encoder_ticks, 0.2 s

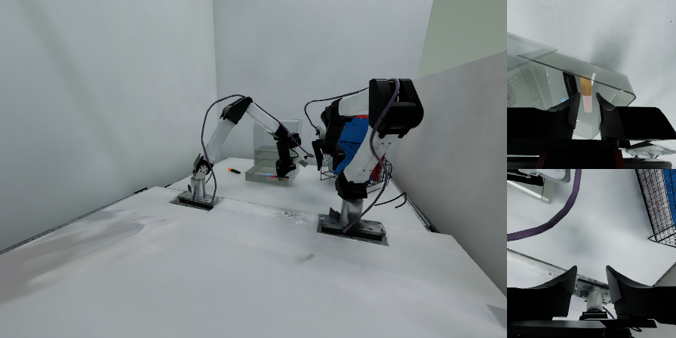R joints 22 58 47 -51 1 1, 194 -210 153, 42 19 -89, 42 -91 0, 59. L joints -41 123 88 -39 -4 33, 329 13 37, 23 -15 -96, -95 -23 -19, 30. Camera -700 -224 399, 89 34 -29, 36 -93 0
2304,2705,2581,1468,2056,2063,59,1584,3448,3055,1601,2003,2419,30

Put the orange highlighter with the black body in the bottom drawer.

2304,2705,2581,1468,2056,2063,60,1582,3407,3096,1523,2005,2414,29
